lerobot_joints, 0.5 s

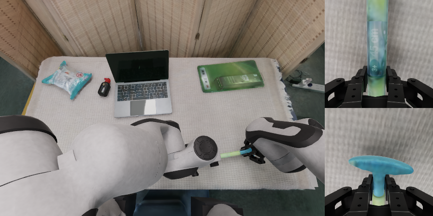R joints 11 -2 -35 -164 21 153 -12, 293 -357 50, -5 23 -97, -97 -23 0, 16. L joints -16 11 -37 -151 19 159 -39, 235 -103 46, 0 0 -100, -97 -23 0, 24. Camera 137 6 855, 40 3 -92, 6 -100 -1
{"right_j1.pos": 11.1, "right_j2.pos": -2.4, "right_j3.pos": -35.5, "right_j4.pos": -164.5, "right_j5.pos": 21.0, "right_j6.pos": 152.5, "right_j7.pos": -11.8, "right_grip.pos": 19, "left_j1.pos": -16.5, "left_j2.pos": 11.3, "left_j3.pos": -36.7, "left_j4.pos": -151.0, "left_j5.pos": 19.5, "left_j6.pos": 159.0, "left_j7.pos": -38.9, "left_grip.pos": 29}

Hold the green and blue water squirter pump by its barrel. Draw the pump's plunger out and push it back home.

{"right_j1.pos": 6.2, "right_j2.pos": -2.0, "right_j3.pos": -39.1, "right_j4.pos": -156.8, "right_j5.pos": 14.6, "right_j6.pos": 144.3, "right_j7.pos": -13.4, "right_grip.pos": 0, "left_j1.pos": -13.2, "left_j2.pos": 5.5, "left_j3.pos": -41.6, "left_j4.pos": -151.7, "left_j5.pos": 9.2, "left_j6.pos": 155.4, "left_j7.pos": -31.0, "left_grip.pos": 0}
